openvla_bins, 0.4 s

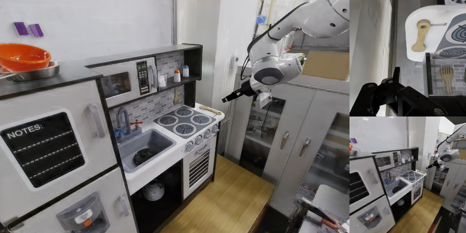R 281 -96 900, -52 28 81, -72 36 -59, 89. Camera 732, -4 -87 -48

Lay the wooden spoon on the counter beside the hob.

128 128 128 128 128 128 255
